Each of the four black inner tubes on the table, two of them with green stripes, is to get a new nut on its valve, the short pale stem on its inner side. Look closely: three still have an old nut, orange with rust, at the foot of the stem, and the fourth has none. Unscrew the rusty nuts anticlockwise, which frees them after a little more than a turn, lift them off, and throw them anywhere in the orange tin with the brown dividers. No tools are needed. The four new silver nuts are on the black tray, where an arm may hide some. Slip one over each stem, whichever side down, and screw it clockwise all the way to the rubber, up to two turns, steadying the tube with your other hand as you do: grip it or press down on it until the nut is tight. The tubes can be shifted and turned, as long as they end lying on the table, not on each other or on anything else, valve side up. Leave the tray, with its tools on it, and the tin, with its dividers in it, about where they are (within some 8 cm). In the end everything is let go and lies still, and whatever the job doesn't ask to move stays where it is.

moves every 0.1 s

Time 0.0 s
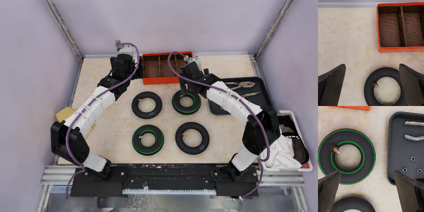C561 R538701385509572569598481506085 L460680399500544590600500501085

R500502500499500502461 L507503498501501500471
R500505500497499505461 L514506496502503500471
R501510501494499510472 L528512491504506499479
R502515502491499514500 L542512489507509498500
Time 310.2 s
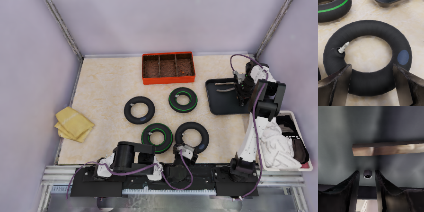C561 R609744383500600497599500514020 L530732320548510587588499452065

R500500500500500500475 L476551496499506525500
R500500500500500500485 L476551496499506525500
R500500500500500500489 L476551495499506525500
R500500500500500500489 L476550495499506525500
R500500500500500500489 L476551496499506525500
R499492500 L476551496499506525500
R499484499 L476551495499506525500
R494469496504493502490 L476551495499506525500
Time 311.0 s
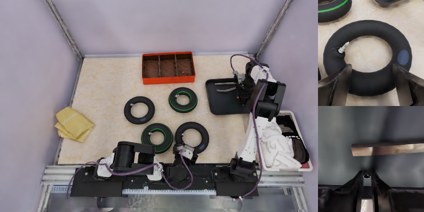C561 R609744383500600497599500514012 L530732320548510587588499452065

R489454494508486504490 L476550495499506525500
R475440484513477507490 L476551496499506525500
R462429476517470509490 L476551496499506525500
R448433469520465511490 L476550496499506525500
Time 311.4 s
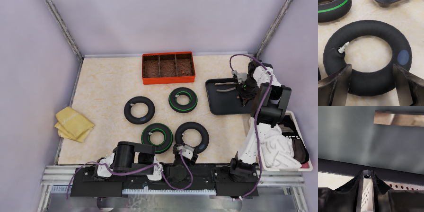C561 R604732376495600504596504528012 L530732320548510587588499452065

R440445469521462511490 L476551496499506525500
R433462466521460512490 L476551495499506525500
R433473466520461512490 L476550495499506525500
R433479467521461513490 L476551496499506525500
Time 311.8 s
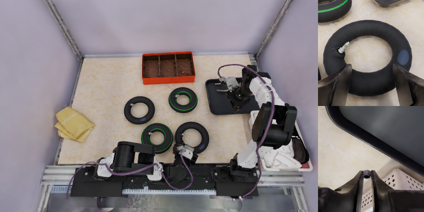C561 R588723363483598512583508556012 L530732320548510587588499452065

R433480469523462513490 L476551496499506525500
R432483469524462513490 L476551495499506525500
R431485468524462514490 L476551495499506525500
R429488469523463514490 L476551495499506525500
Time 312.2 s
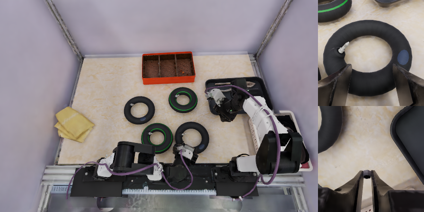C561 R567721348465592520555503584012 L530732320548510587588499452065

R428490470522463515490 L476550496499506525500
R427493471522464515490 L476550496499506525500
R426496472522464515490 L476551495499506525500
R432499479520468515490 L476551496499506525500
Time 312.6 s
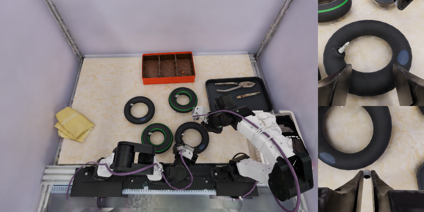C561 R547723335449585517521493597012 L530732320548510587588499452065

R436500486519472514490 L476551496499506525500
R447500497516478514490 L476551495499506525500
R454500502515482513490 L476551495499506525500
R463498507513486512490 L476550496499506525500
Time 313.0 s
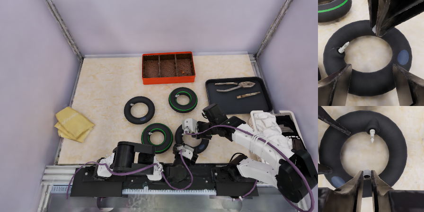C561 R534727331440579514502484599012 L530732320548510587588499452065

R469497508511488510490 L476550496499506525500
R476495507509490509490 L476551495499506525500
R480492506508492508490 L476551495499506525500
R484491504507493507490 L476551496499506525500
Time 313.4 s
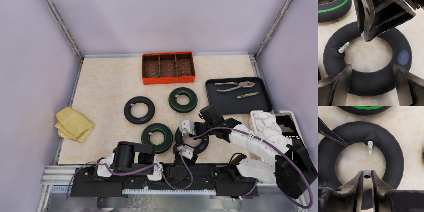C561 R531729332437576515498480598012 L530732320548510587588499452065

R486491502506493506490 L476550496499506525500
R487491501505494505490 L476551495499506525500
R488492500504494505490 L476550495499506525500
R489492500503494504490 L476551496499506525500
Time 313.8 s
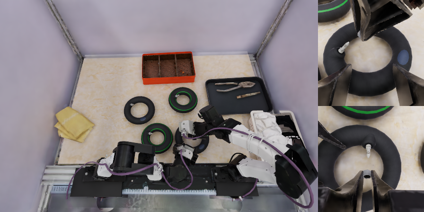C561 R529728333435575515496477597012 L530732320548510587588499452065

R491493500503495504490 L476550496499506525500
R494495500502497503490 L476551496499506525500
R496495501502498502490 L476551495499506525500
R498497501 L476551495499506525500
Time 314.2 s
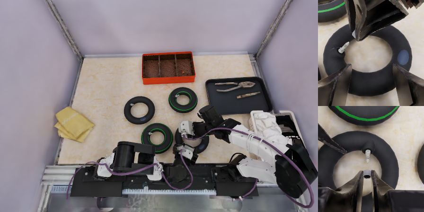C561 R527727333433573514493475597012 L530732320548510587588499452065

R500498501 L476551496499506525500
L476550496499506525500
L476551495499506525500
L476550495499506525500
L476551496499506525500
R498501501501501501490 L476550496499506525500
R497504501502502502490 L476550496499506525500
R495506501503503502490 L476551495499506525500
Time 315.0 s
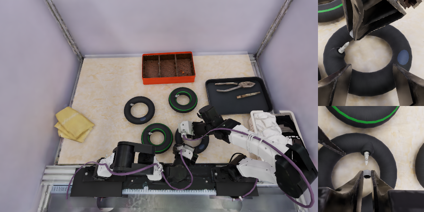C561 R526727333432571515492473596012 L530732320548510587588499452065

R496508500502503501490 L476551495499506525500
R496507502501504501490 L476551496499506525500
R498505505501505500490 L476550496499506525500
R500507505500505499490 L476550495499506525500
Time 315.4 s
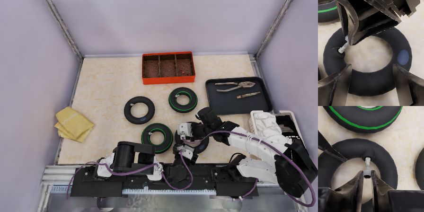C561 R524728333430569516492471595012 L530732320548510587588499452065

R502508504499505498490 L476550495499506525500
R503509503499504498490 L476551496499506525500
R504509502499504498490 L476551496499506525500
R505509501499504498490 L476551495499506525500
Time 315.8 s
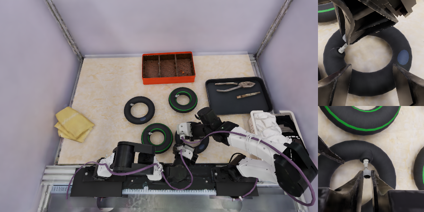C561 R523728333429569516493470595012 L530732320548510587588499452065

R505508501498504497490 L476551496499506525500
R505508501498504497490 L476551496499506525500
R504506501498504498490 L476551496499506525500
R503505501499503498490 L476550496499506525500
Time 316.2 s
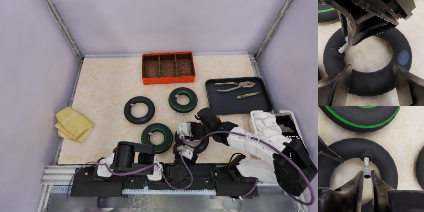C561 R524729333431570517495471596012 L530732320548510587588499452065

R502503500 L476550495499506525500
L476551496499506525500
L476551496499506525500
L476550495499506525500
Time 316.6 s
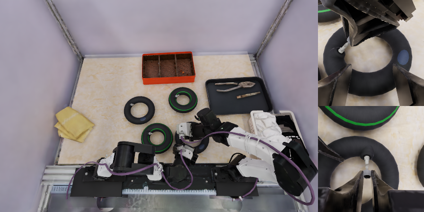C561 R525730333432571518496471596012 L530732320548510587588499452065

R499501500 L476551495499506525500
R498502499 L476551496499506525500
R497503500 L476551496499506525500
R495504500 L476551495499506525500
R495504502 L476551495499506525500
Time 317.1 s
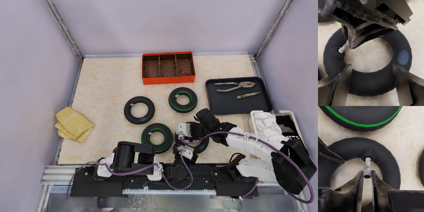C561 R524731333432571518496472596012 L530732320548510587588499452065

R495504502 L476550496499506525500
R495505502 L476551496499506525500
R494506502 L476550496499506525500
R495505501 L476551496499506525500
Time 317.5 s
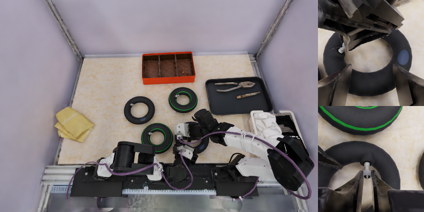C561 R522732334432571518496471596012 L530732320548510587588499452065

R495505501 L476551495499506525500
R496505501 L476550495499506525500
R496505501 L476550496499506525500
R496504501 L476550496499506525500
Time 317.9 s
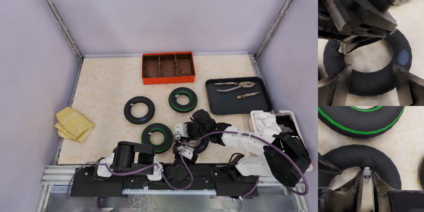C561 R521734334432571518496471596012 L530732320548510587588499452065

R498503500 L476551495499506525500
L476551495499506525500
L476550496499506525500
L476550496499506525500
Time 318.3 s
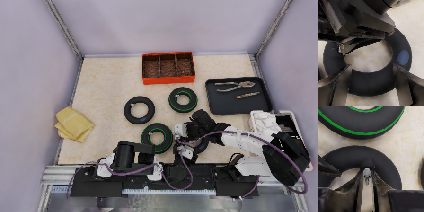C561 R520734334432571518496472596012 L530732320548510587588499452065

L476550495499506525500
L476551495499506525500
L476551496499506525500
L476551496499506525500
R499502501489508502490 L476550495499506525500
R499502503478517504490 L476550495499506525500
R499502504463532508490 L476550496499506525500
R498502504452543511490 L476551496499506525500
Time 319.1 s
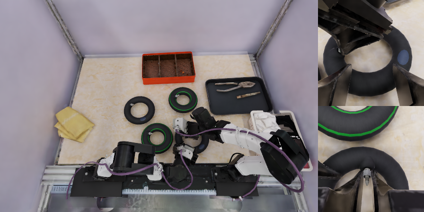C561 R520734335431571517515491599012 L530732321548510587588499452065

R499502505446551512490 L476551495499506525500
R500504505443555512490 L476551495499506525500
R501504504442556512490 L476551495499506525500
R501505503441557512490 L476550496499506525500
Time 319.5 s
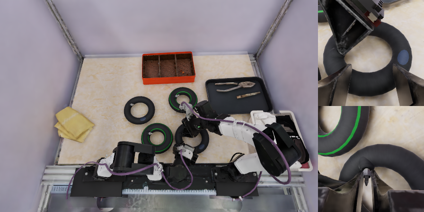C561 R521734336430570515558543569012 L530732321548510587588499452065

R501505503441557512490 L476551495499506525500
R501505502440558511490 L476550495499506525500
R501505501447552510490 L476550495499506525500
R501505501454546508490 L476550495499506525500
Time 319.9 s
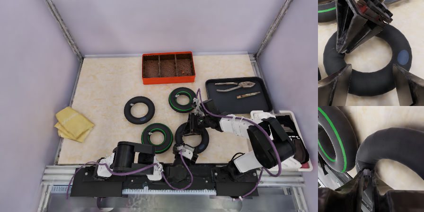C561 R522735336430570514572569507012 L530732321548510587588499452065

R501504501470531506490 L476551495499506525500
R500503502482518503490 L476551496499506525500
R500503502491509501523 L476551495499506525500
R500503502496504500523 L476551495499506525500
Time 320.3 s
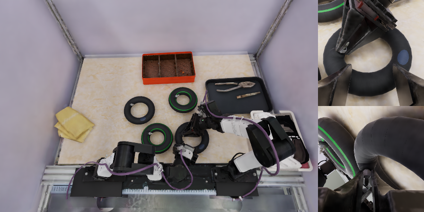C561 R522736336431571515566570473013 L530732321548510587588499452065

R500502502498502500521 L476550495499506525500
L476551495499506525500
L476550495499506525500
L476550495499506525500
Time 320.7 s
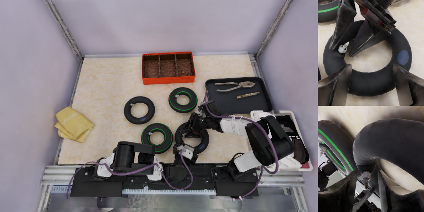C561 R522736337431571515565569470033 L530732321548510587588499452065

L476550495499506525500
R500498500510490498500 L476551495499506525500
R500495500520481495500 L476551495499506525500
R499494500535465492500 L476551495499506525500
R497491501547454490500 L476550495499506525500
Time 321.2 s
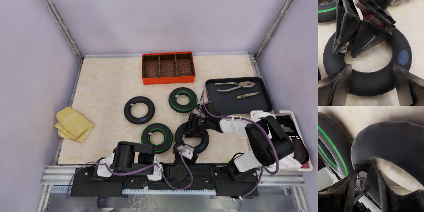C561 R522737336432572514572569492034 L530732321548510587588499452065

R495488502556445489500 L476551495499506525500
R496488502560441488500 L476551495499506525500
R497489503562440488500 L476550495499506525500
R497489505563440488500 L476551495499506525500
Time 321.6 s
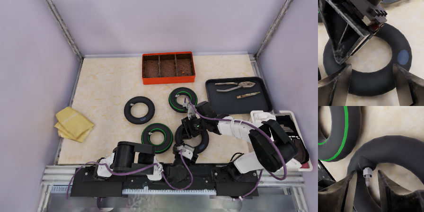C561 R521737334432572513566553554034 L530732321548510587588499452065

R498489505563440488500 L476551495499506525500
R499491504563440487500 L476551495499506525500
R501494502557446488500 L476551495499506525500
R504498500550453489500 L476550495499506525500
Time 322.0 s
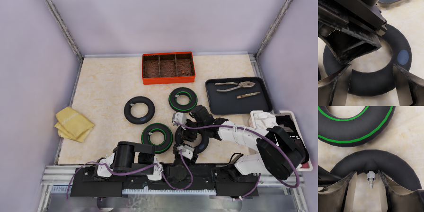C561 R519735333431571514518498598034 L530732321548510587588499452065

R504498502534468492500 L476551495499506525500
R502496505522481496500 L476550495499506525500
R499494506513490499500 L476551495499506525500
R499494504508494500500 L476551495499506525500
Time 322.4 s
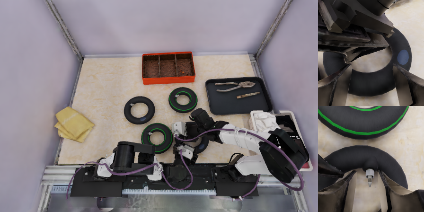C561 R520736334433573514498478598034 L530732321548510587588499452065

R498494502506496500500 L476551495499506525500
R498494502505497501500 L476551495499506525500
R498495501503498501500 L476551495499506525500
R499496501 L476550495499506525500
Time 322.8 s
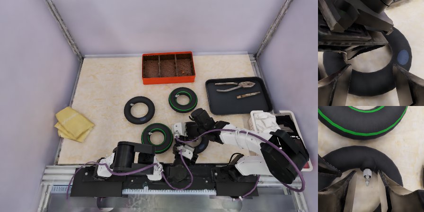C561 R520734334432572515495474596034 L530732321548510587588499452065

L476551495499506525500
L476551495499506525500
L476550495499506525500
R500500499500500500467 L476550495499506525500
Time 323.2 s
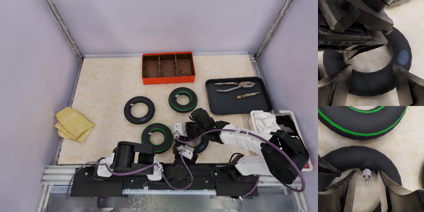C561 R520734335432572516494474596028 L530732321548510587588499452065

R499500499500500500467 L476551495499506525500
R500500499500500500478 L476551495499506525500
R500500500500500500489 L476551495499506525500
R500500500500500500489 L476551495499506525500
R500500499500500500489 L476551495499506525500
R500500501490509503490 L476550495499506525500
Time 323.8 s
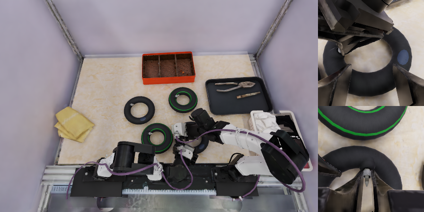C561 R520734334432572516495474596012 L530732321548510587588499452065

R501501502479517505490 L476551495499506525500
R501500503464532508490 L476551495499506525500
R500500504452544510490 L476551495499506525500
R501501504443553511490 L476550495499506525500
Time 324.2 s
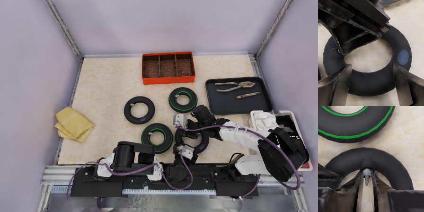C561 R520734335430570514522501598012 L530732321548510587588499452065

R502502504439557511490 L476551495499506525500
R503502504438559511490 L476550495499506525500
R503503503437560511490 L476551495499506525500
R503504503437560510490 L476551495499506525500
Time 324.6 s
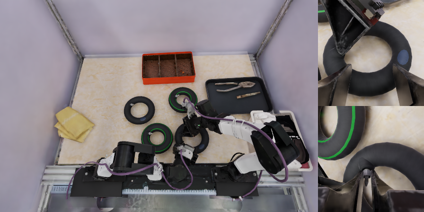C561 R521735336430570514559546566012 L530732321548510587588499452065

R504504502436560510490 L476550495499506525500
R503504501442554510490 L476551495499506525500
R503504500449548509490 L476551495499506525500
R502503500464533506490 L476551495499506525500
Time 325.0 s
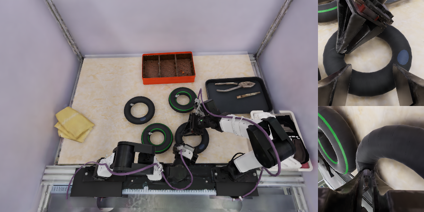C561 R522736336431571515571570492012 L530732321548510587588499452065

R501502500477520504490 L476551495499506525500
R500501500486511503523 L476551495499506525500
R500501500491506502523 L476551495499506525500
R500501500493504502521 L476550495499506525500
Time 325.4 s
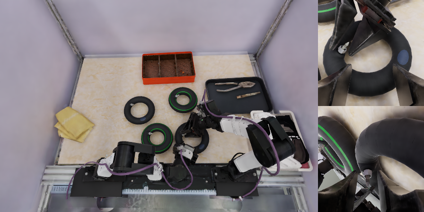C561 R522735336431571514567570476032 L530732321548510587588499452065

R501502500495503502500 L476551495499506525500
R501502499496502501500 L476551495499506525500
R501502499 L476551495499506525500
R500502499 L476551495499506525500
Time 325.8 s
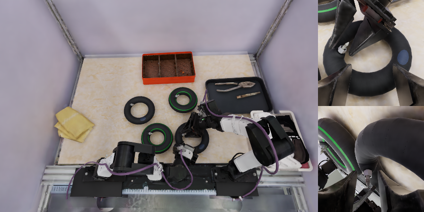C561 R522736337431571514566570471033 L530732321548510587588499452065

R499501499509490498500 L476551495499506525500
R497499500519480496500 L476550495499506525500
R496497501536465493500 L476551495499506525500
R494494502548453491500 L476550495499506525500
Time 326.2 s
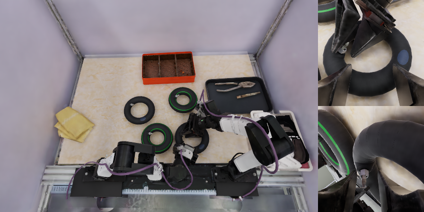C561 R522737335430571512571570493033 L530732321548510587588499452065

R493492503557445489500 L476551495499506525500
R495491505562442488500 L476551495499506525500
R498490506565441488500 L476550495499506525500
R499490507566441489500 L476551495499506525500
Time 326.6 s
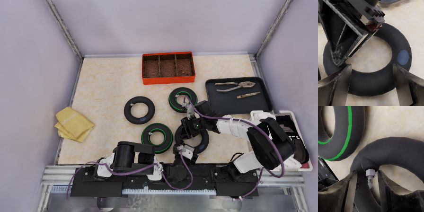C561 R520737333430571509560551562033 L530732321548510587588499452065

R500490508567441489500 L476551495499506525500
R499492507568440489500 L476551495499506525500
R499493507562446490500 L476551495499506525500
R499495506554452491500 L476551495499506525500
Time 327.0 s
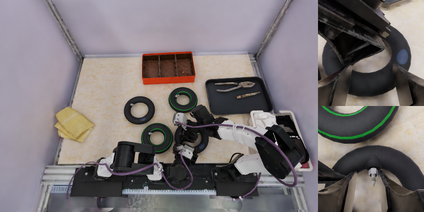C561 R520736332432572510517502599034 L530732321548510587588498452065

R498494507538467495500 L476550495499506525500
R497493508526479498500 L476550495499506525500
R496492507517489500500 L476551495499506525500
R497492506512494500500 L476551495499506525500
